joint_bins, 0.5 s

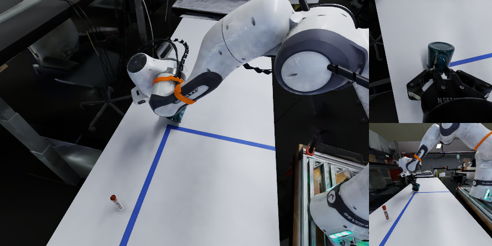R joints -13 45 2 -87 -33 130 -73, 679 -214 120, -6 -38 -92, -99 12 1, 26. Camera 381 341 774, 23 -59 -77, -93 -36 0

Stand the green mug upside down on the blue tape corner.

161 139 111 135 98 112 169 1
